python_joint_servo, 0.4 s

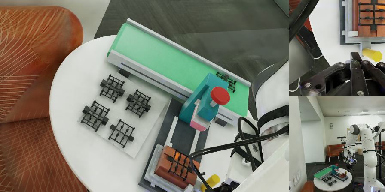R joints -15 7 -43 -156 50 156 22, 206 -327 95, 24 9 -97, 77 -62 13, 1. Camera 0 197 702, 52 -50 -69, -30 -86 40
arm.servo_j([-0.268, 0.120, -0.749, -2.722, 0.875, 2.731, 0.386])
arm.gripper.move(0.001)

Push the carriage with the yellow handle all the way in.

arm.servo_j([-0.326, 0.325, -0.645, -2.598, 1.077, 2.672, 0.247])
arm.gripper.move(0.000)
